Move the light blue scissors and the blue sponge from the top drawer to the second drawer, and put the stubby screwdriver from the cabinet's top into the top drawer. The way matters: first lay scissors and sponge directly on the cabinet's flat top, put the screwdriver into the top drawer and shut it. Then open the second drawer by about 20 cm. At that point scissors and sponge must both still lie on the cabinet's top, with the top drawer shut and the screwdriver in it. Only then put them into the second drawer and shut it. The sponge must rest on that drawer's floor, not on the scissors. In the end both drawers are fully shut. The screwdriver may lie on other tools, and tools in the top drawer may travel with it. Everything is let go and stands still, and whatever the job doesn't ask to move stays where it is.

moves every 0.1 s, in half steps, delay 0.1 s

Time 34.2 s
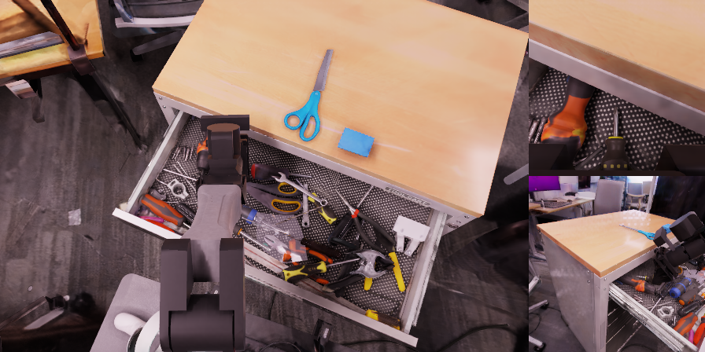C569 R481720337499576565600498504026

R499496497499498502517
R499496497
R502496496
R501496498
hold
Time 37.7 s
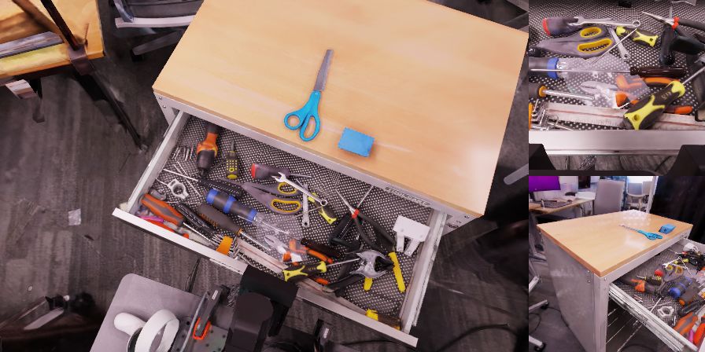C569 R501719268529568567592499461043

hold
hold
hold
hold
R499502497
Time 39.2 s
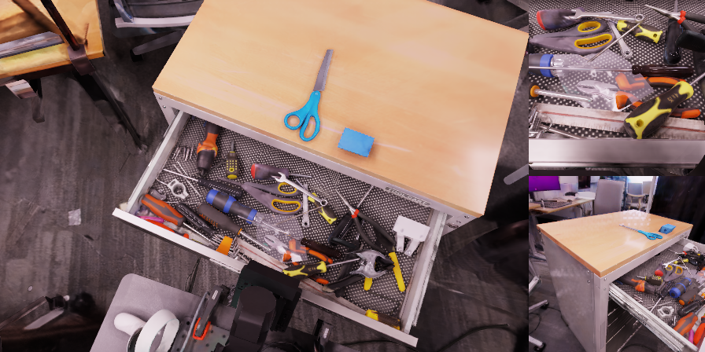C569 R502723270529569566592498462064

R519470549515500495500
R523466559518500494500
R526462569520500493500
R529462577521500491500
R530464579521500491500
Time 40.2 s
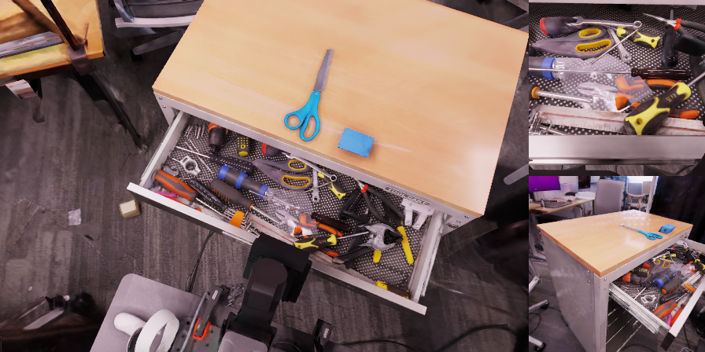C569 R509723287532563571592498461064

R547470621523498492500
R548472626523498492500
R548474626520498493500
R546476619520498493500
R542478613518498494500
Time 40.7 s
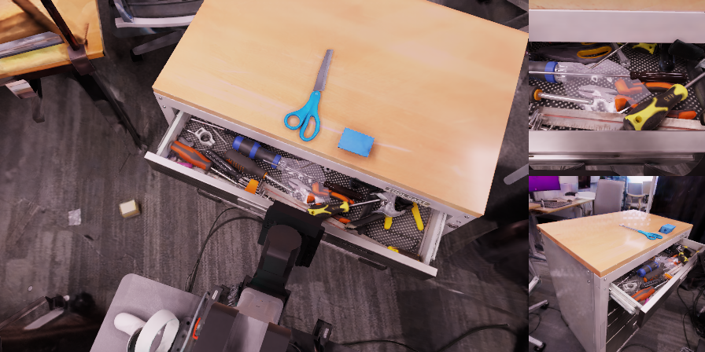C569 R517722306533557575592497461064

R538480602518498494500
R535482594515498495500
R531482586515500495500
R528484579515500495500
R525484571512500496500
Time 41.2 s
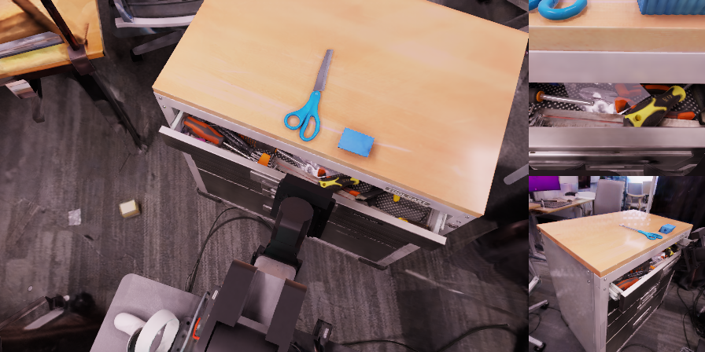C569 R522722319535552578592498461064

R523484566512498496500
R519486560510498497500
R518486555510500497500
R517486553510500497500
R515486552510500497500
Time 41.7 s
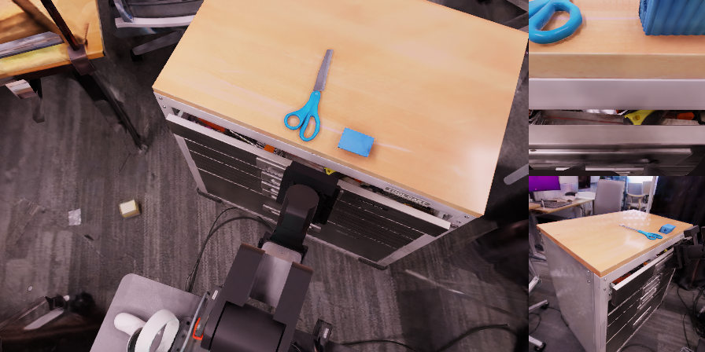C569 R526722327535549580592498461064

R516486550510500497500
R516486550510498497500
R515486547510498497500
R513486547508500497500
R513486547508500497500
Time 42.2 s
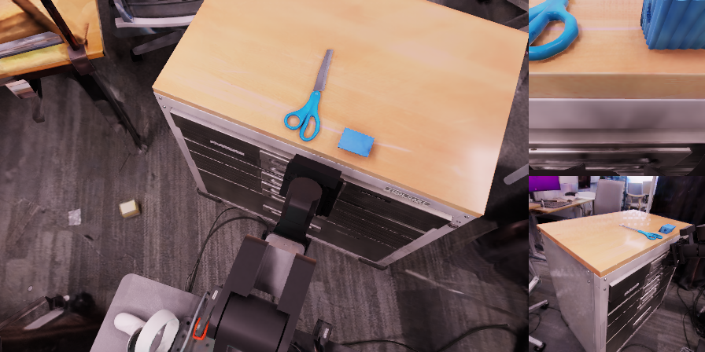C569 R527722331536547581592498461064

R513488547508500497500
R511488541508500497500
R500500500500500500500
R500500500
hold
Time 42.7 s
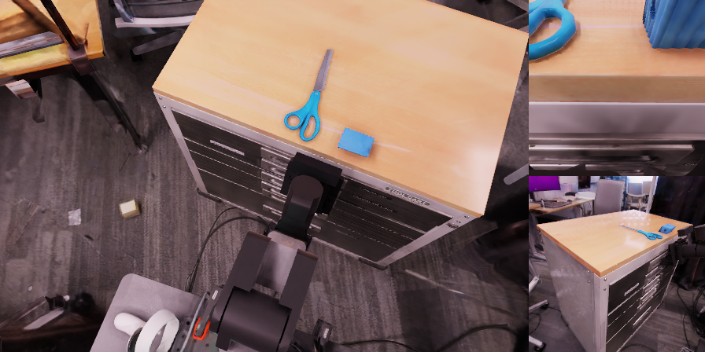C569 R527723331535547581592498461063

hold
R493474486513498495500
R484454470525496491500
R505490457521494491500
R536512465522494489500
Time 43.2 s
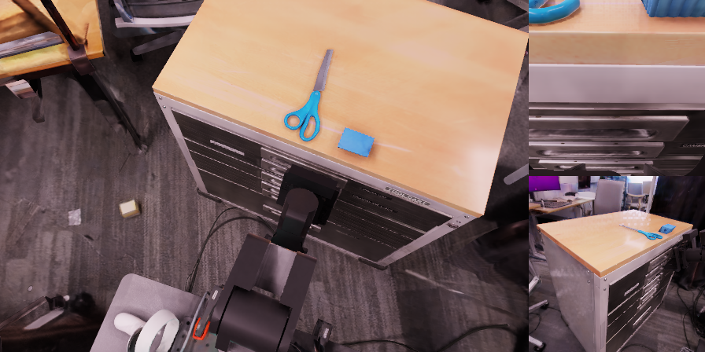C569 R524727323534547581593498462063

R564532485518498492500
R562568480506500496500
R539562494497498501500
R528536520500496500500
R527500550506496496500
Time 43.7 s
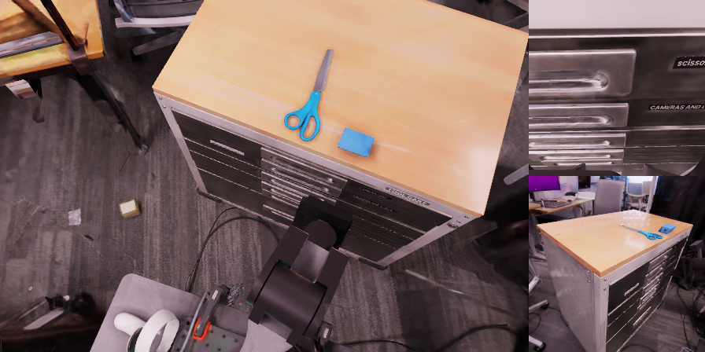C569 R534739315536547581591499459063

R526490558506496496500
R523492550503498497500
R517502544
R508514529
R499522513491498505500
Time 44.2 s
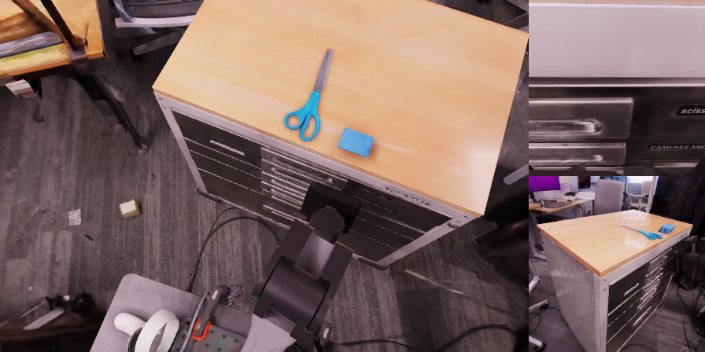C569 R540734325537538584592498460063

R495526502491498505500
R494528500491498505500
R493526501491498505500
R494520504491498505500
R496516505494500504500
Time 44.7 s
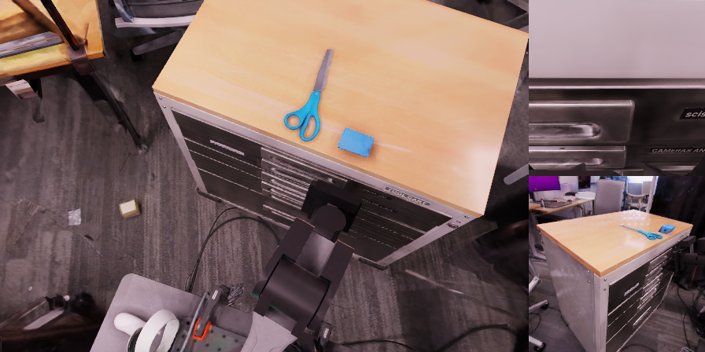C569 R540736326537541584592498460063

R498508504
R498506499
R498504499
hold
hold
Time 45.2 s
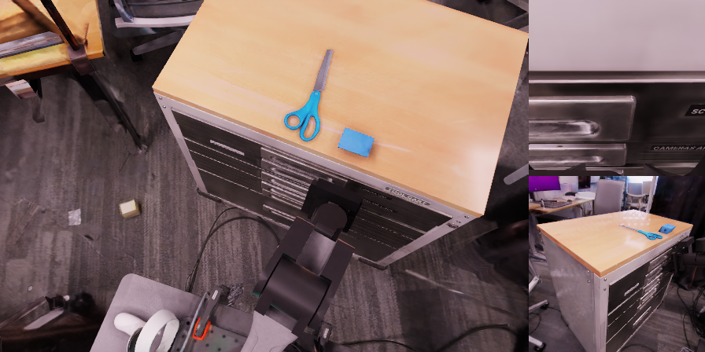C569 R540737326536543583592498461063

hold
hold
R502502505500500500493
R504506510500500500493
R505506513500500500485
R504504512499500502485
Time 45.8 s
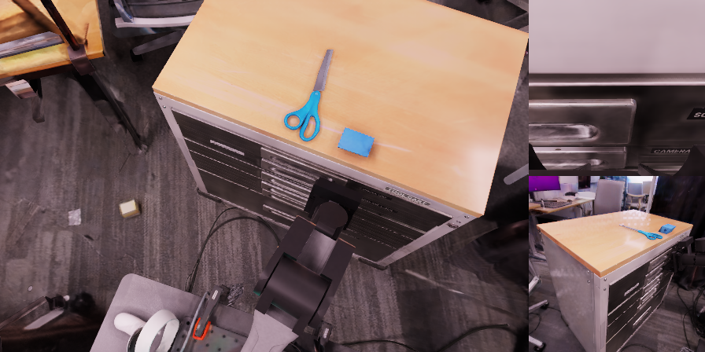C569 R541738327536542583592498461052

R503502510499500502493
R501500507500500500485
R504496506500502500485
R507496505502502501485
R499490493500500500485
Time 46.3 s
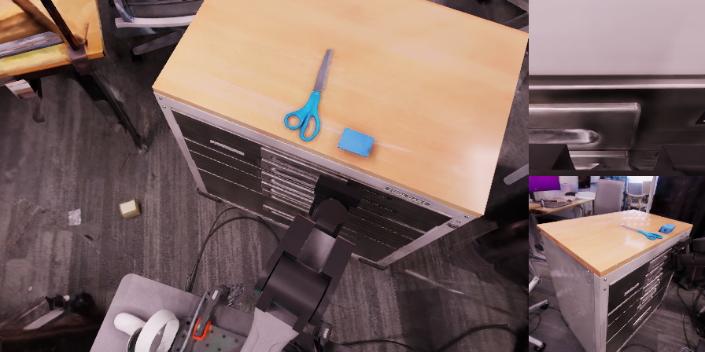C569 R541738328536543583592499461025

R495490485500500500493
R490490472498500499485
R484490459496500500493
R475490435493500501493
R468492420490500503493
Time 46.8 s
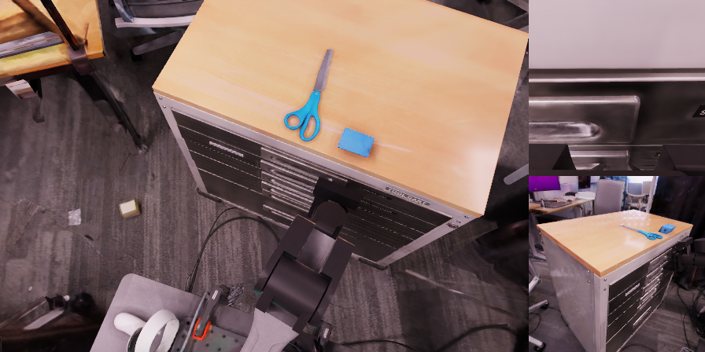C569 R540738326536543583592499461025

R460490403488498504490
R454492392482498506490
R447492383482496508486
R444492379484496508488
R443492381484496508493
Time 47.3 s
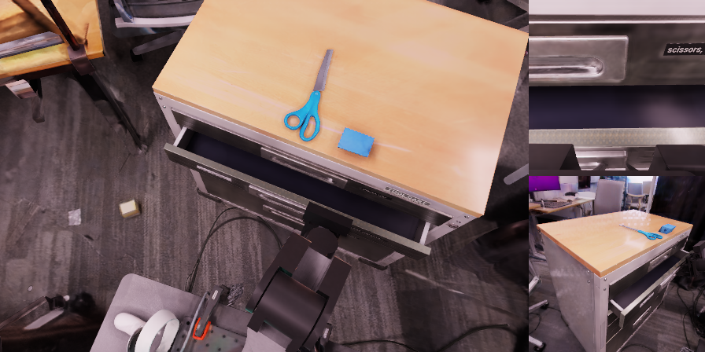C569 R532738305535552577592498460020

R441492387486494507493
R448492401489494506493
R453492414489496506490
R461492432493496506490
R465492442494496504490
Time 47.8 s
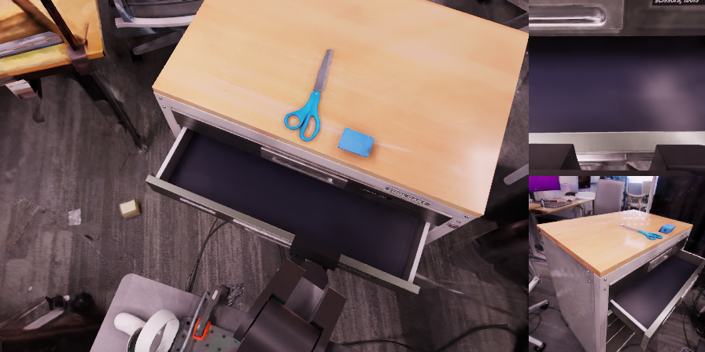C569 R524738287533561572592498460020

R471492454496496505490
R475492461
R480490475
R483490482
R486490486
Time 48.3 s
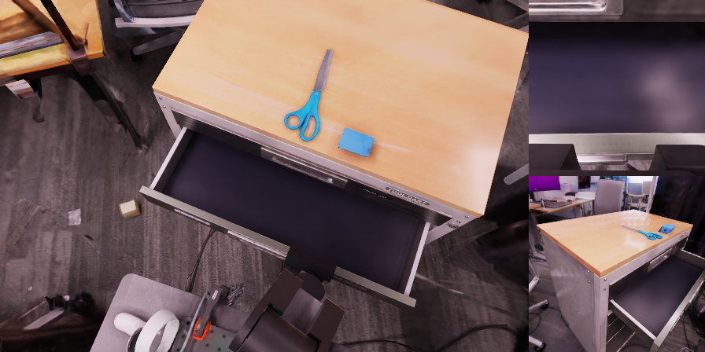C569 R522738283532563571592497460020

R486490488
R486490488
R486490488
R487490490
R492490499
R494490508
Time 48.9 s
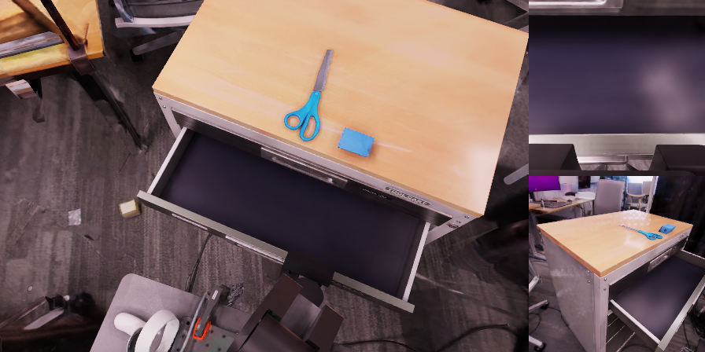C569 R520738279532564570592497461020

R498492510
R502492512
R501492513
R500492511
R500492511
R500492511
R500492511
R500492511
R500492511504500500535
R500494511504500500535
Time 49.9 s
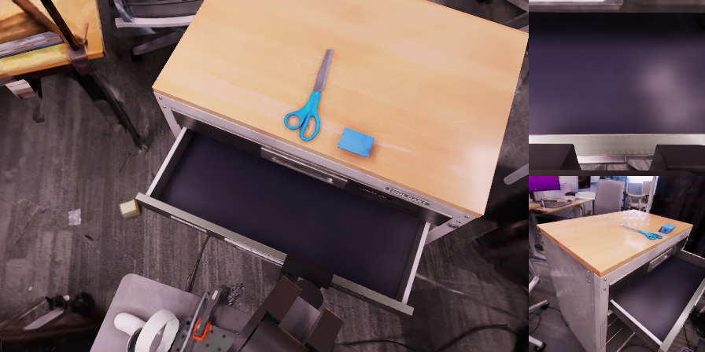C569 R520738279531565570592498461023

R503494510504500500528
R509500504500502496506
R513500501498504495500
R515500500499506493500
R515500500499506493500
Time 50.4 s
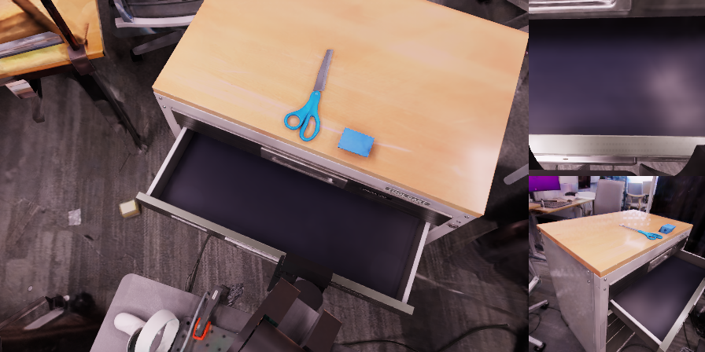C569 R518737280528563572593501463054

R515500500499506493500
R489516454475506507500
R464530409453504520500
R451506393444506525500
R442490383440506529500
R449448408447508524500
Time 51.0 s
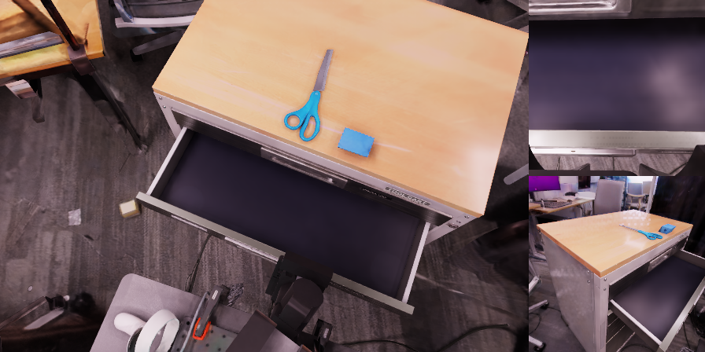C569 R517730277527567569593501462054

R455420432450508521500
R465402481459508516500
R477392523468508510500
R482410544469510511500
R487438547468510510500
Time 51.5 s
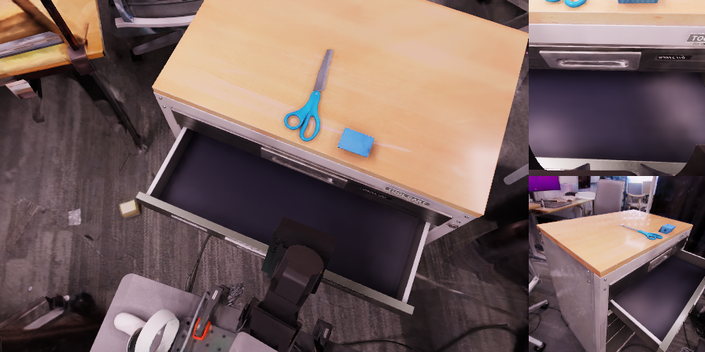C569 R515698292526565572594500465054

R491462544461510512500
R494466547459510511500
R498456553465510507500
R500450558467508506500
R504460569468508504500
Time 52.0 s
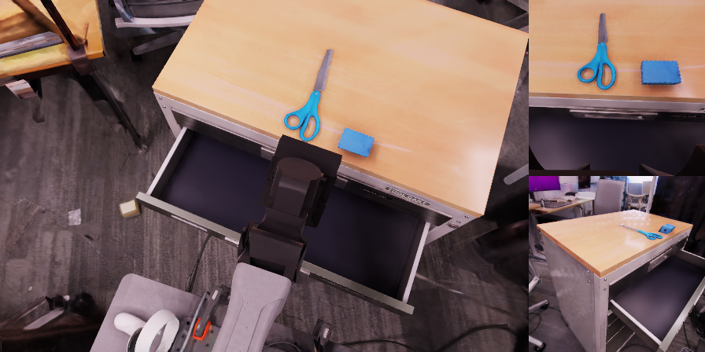C569 R513677316524566571594502466054

R510474580468506504500
R520508593468506504500
R528538600466506503500
R533566594467508502500
R535582584469506502500
